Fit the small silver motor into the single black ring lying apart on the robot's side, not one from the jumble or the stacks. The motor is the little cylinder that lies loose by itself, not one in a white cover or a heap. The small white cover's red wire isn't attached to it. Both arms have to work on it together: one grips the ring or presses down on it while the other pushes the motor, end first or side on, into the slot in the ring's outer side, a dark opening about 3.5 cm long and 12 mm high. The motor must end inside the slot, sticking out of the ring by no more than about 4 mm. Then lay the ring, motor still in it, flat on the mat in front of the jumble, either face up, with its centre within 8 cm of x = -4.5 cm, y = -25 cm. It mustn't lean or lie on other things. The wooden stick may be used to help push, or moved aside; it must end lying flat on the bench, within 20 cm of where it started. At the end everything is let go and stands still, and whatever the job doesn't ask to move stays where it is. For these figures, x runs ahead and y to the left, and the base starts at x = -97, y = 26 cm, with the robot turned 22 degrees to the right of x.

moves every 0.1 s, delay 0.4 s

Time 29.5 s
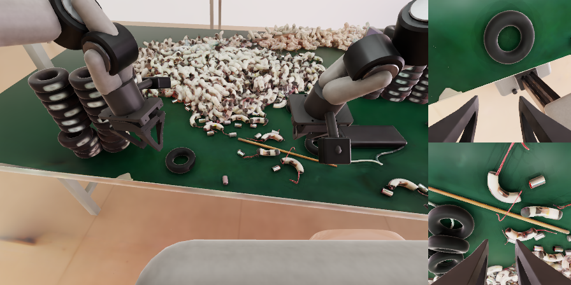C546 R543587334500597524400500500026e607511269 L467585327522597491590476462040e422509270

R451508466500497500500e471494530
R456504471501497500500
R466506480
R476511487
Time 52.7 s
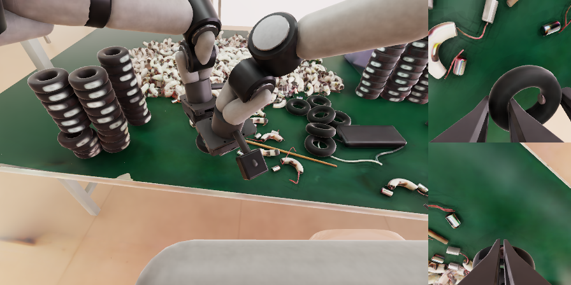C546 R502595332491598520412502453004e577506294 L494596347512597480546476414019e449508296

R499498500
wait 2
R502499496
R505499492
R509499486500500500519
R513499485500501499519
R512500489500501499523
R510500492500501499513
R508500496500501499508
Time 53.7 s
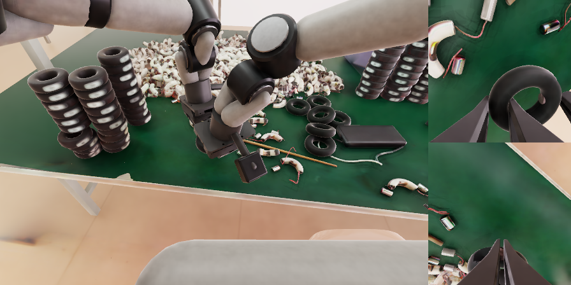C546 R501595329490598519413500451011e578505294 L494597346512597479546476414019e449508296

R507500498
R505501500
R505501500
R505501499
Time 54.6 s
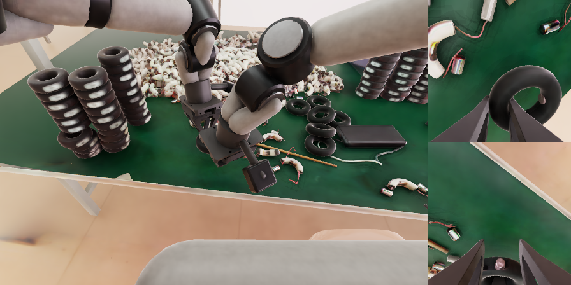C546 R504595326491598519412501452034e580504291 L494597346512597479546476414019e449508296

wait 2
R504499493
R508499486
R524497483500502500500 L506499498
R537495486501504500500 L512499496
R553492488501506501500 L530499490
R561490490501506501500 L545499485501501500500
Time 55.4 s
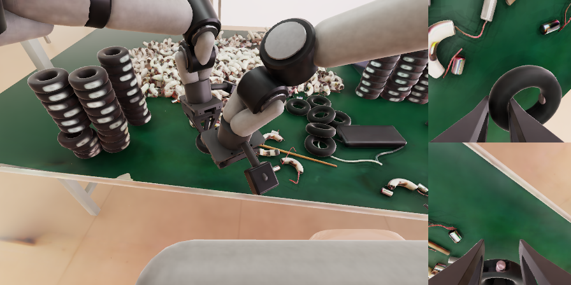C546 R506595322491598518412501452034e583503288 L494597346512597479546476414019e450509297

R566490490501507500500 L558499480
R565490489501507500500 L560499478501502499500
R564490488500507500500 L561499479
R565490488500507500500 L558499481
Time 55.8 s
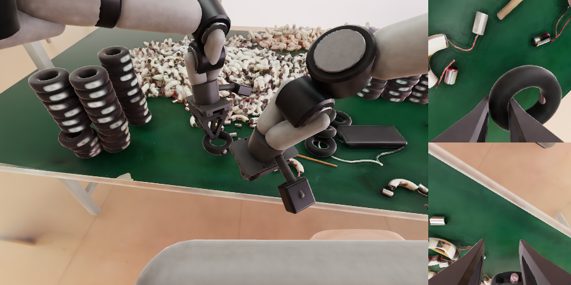C546 R524594316491598520410501457034e593500273 L503596344512597481547477414019e453510299

R564490488501507500500 L559499481501501500500
R564491487501507501500 L560499480
R560492489500507501500 L557499481502502500500
R557492490500507500500 L554500483
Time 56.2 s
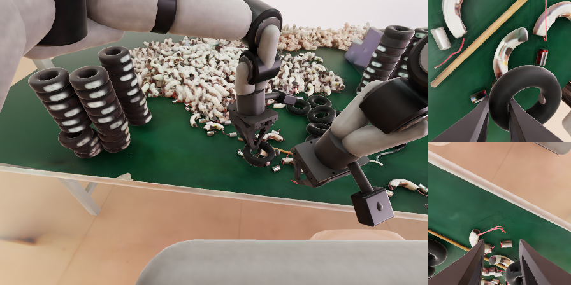C546 R546591312494598521407501464034e602500253 L524597337513597482545478414019e463512303

R546493492500506500500 L544501485
R525496495500504500500e500505484 L524501492e521498496
R521497496 L519502494501501500500e519496494
R519498495499501500500 L513510498
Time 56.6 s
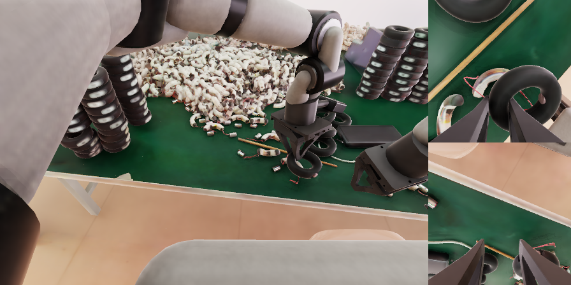C546 R572588306495597522404501472034e605505231 L550596328513598482544478413019e481512305

R516498495 L512517497
R510498498 L505517496
R505498499 L501513500
R504498500 L500506501
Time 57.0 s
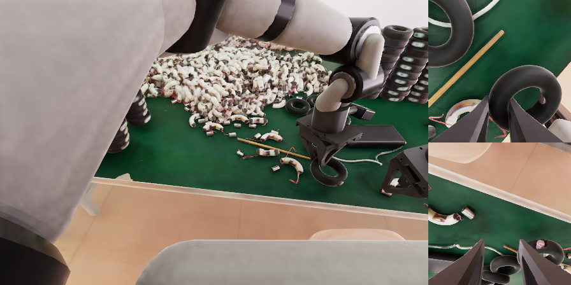C546 R581587304495597522403501475034e605508225 L558598326513598485543481412019e491513303

R504498500 L500502501e503495497
R504498499 Le502494497
R503498499 L500499502
R502499500 L501499501
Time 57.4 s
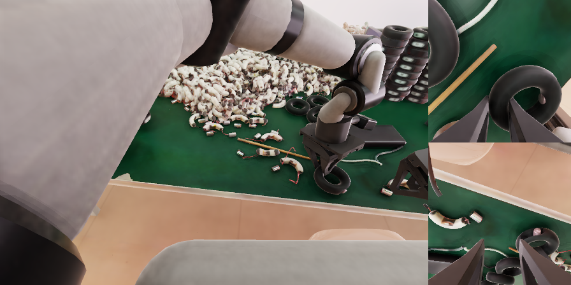C546 R583587304495597522403501475034e605508223 L560603324513598482543478412019e494515303

L501499501
L500499501
L500498501
hold
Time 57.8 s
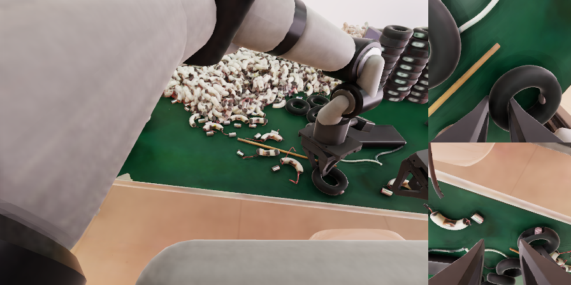C546 R583587304495598522403501476034e605508223 L560604325512598483543480412019e494515303

L500500501
L500501500
L500502500
L500503499
L500504499
L500504499
L499504499
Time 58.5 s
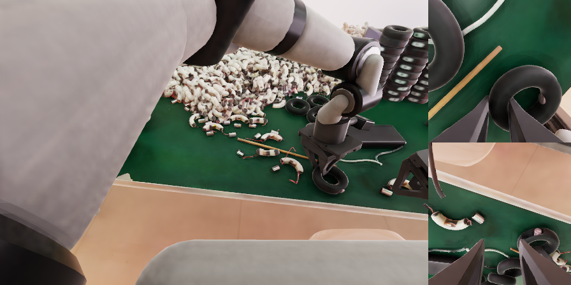C546 R584587304495598522403501476034e605508223 L560604325513598484543480412019e494515303

L499504499
L500500500
hold
L499499500
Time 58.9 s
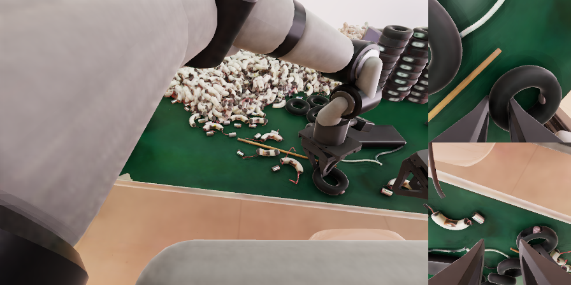C546 R584587304495598522403501476034e605508223 L560605325513598483543479412019e494515303

L499500499
hold
L499500499500500500514
L499500499500500500510
L499500500500500500506
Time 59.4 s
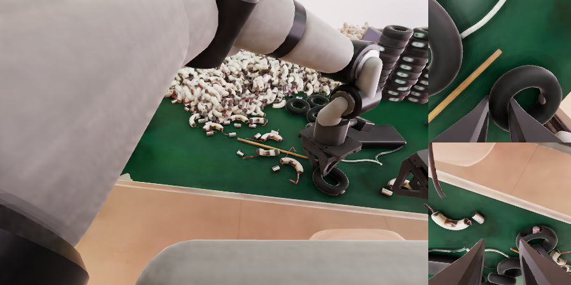C546 R584587304495598522403501476034e605508223 L560605325514598483543479412019e494516303

hold
hold
hold
L498494500500500500505
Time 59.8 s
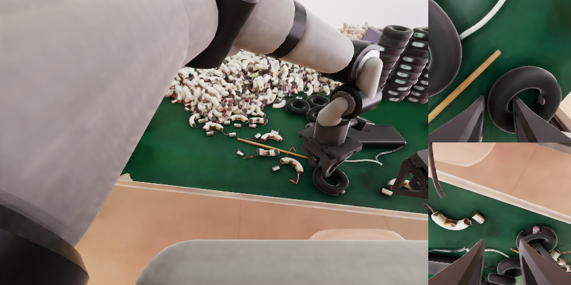C546 R584587304495598522403501476034e605508223 L561605325514598483543479412029e494516303

Re500499500 L499494500500500500505e497499501
L499490502
Re500499500 L499491503e496499502
L498483504
L496474506
Re500499500 L497479506e495492499
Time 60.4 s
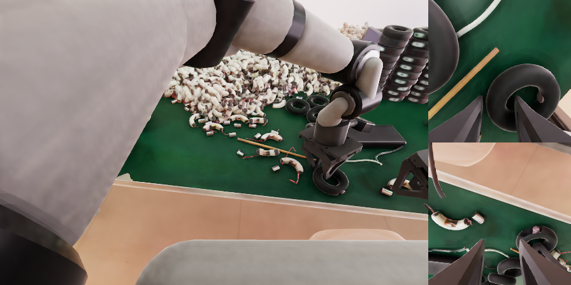C546 R584587304495598522403501476034e605508223 L560604325514598483543479412032e494515303

L498479506
Re500499500 L498487503e497496500
L498481505
L497482505
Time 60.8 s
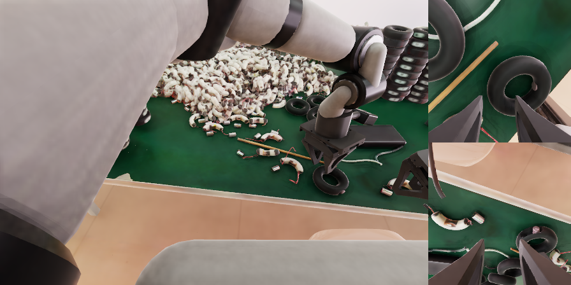C546 R584587304495598522403501476034e605508223 L560598326514598483543479412032e492514303

L498483506
L499490503
L499494502
L500495502
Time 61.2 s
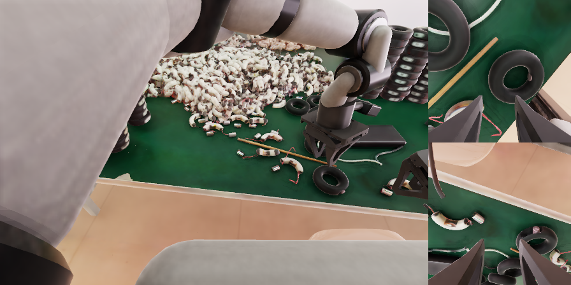C546 R584587304495598522403501476034e605508223 L559593327514598483543479412032e491512303

L500495501
L500495501
L501495501
L501496501
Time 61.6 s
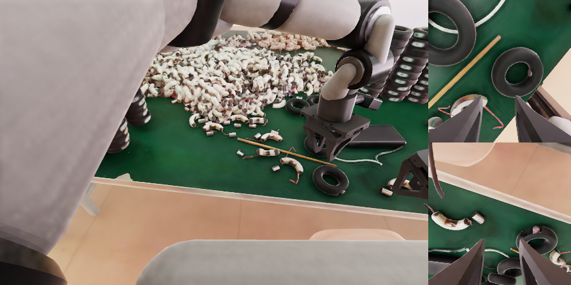C546 R584587304495598522403501476034e605508223 L558592327514598483543479412032e490511303

L500497501
hold
hold
hold
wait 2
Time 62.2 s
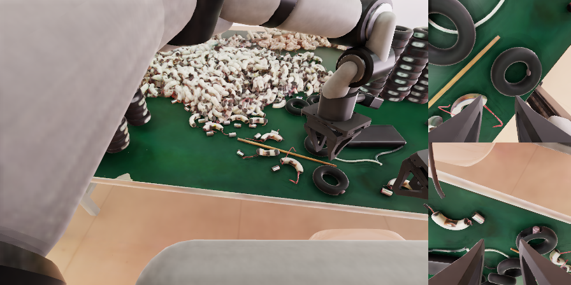C546 R584587304495598522403501476034e605508223 L558591327514598483543479412032e490511302

hold
hold
hold
hold
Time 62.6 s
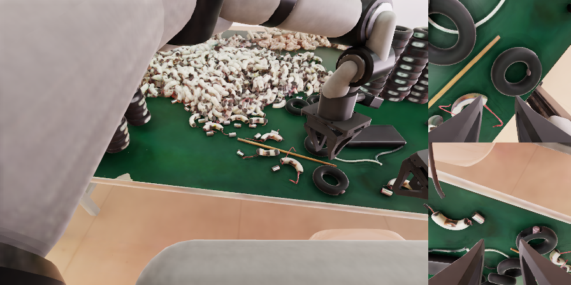C546 R584587304495598522403501476034e605508223 L558591327514598483543479412032e490511302

hold
hold
hold
hold
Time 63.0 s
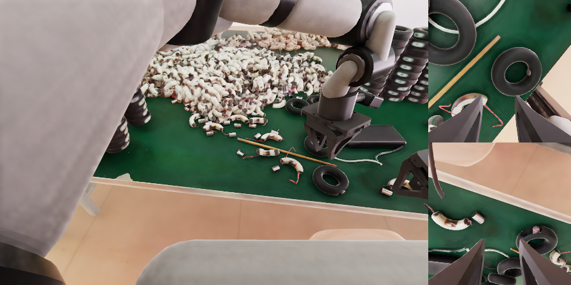C546 R584587304495598522403501476034e605508223 L558591327514598483543479412032e490511302

hold
hold
hold
hold
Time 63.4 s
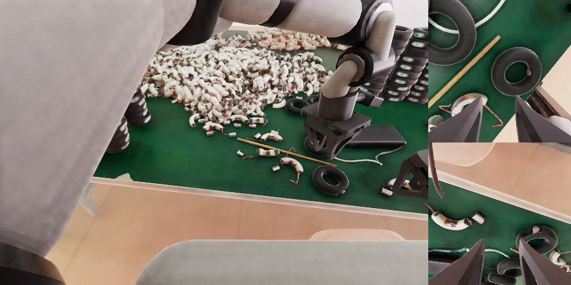C546 R584587304495598522403501476034e605508223 L558591327514598483543479412032e490511302

done
